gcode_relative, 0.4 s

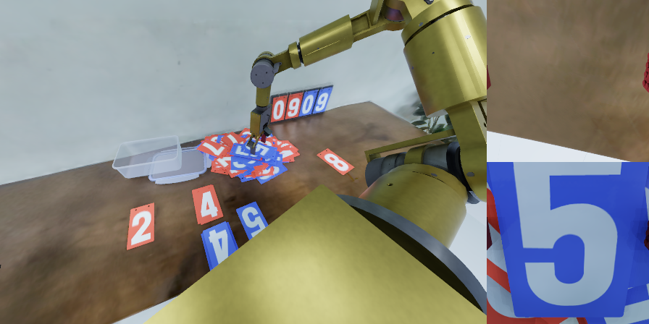R 457 -408 33, 1 0 -100, -34 94 0, 83. L 439 437 105, 0 0 -100, -1 -100 0, 83. Base. Head -35 48. Camera 51 -34 557, 54 -38 -75, -59 -81 0

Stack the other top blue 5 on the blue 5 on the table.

T1 G91 G1 X0.2 Y1.9 Z-1.1 A0.0 B-0.1 C0.4 S83.0
